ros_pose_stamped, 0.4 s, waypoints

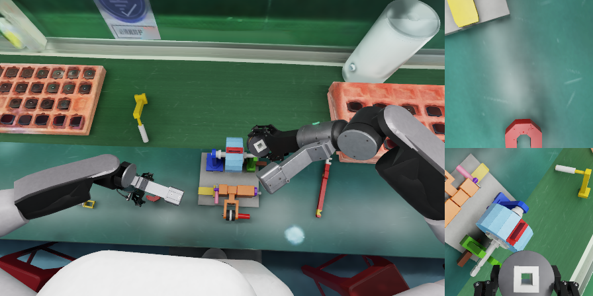R 351 -120 278, 21 54 -82, 66 53 52, 58. L 258 228 47, 1 2 -100, -96 27 0, 70. Camera 142 -32 841, 33 1 -94, 4 -100 0
right_pose: {position: {x: 0.3514, y: -0.1196, z: 0.2778}, orientation: {x: -0.377, y: -0.876, z: -0.302, w: 0.009}}
right_gripper: {position: 0.0577}
left_pose: {position: {x: 0.2578, y: 0.2282, z: 0.0469}, orientation: {x: -0.604, y: 0.797, z: 0.008, w: 0.010}}
left_gripper: {position: 0.0696}

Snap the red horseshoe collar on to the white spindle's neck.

right_pose: {position: {x: 0.3512, y: -0.1195, z: 0.2775}, orientation: {x: -0.382, y: -0.873, z: -0.304, w: 0.011}}
right_gripper: {position: 0.0417}
left_pose: {position: {x: 0.2499, y: 0.2115, z: 0.0337}, orientation: {x: -0.608, y: 0.794, z: 0.008, w: -0.002}}
left_gripper: {position: 0.0703}
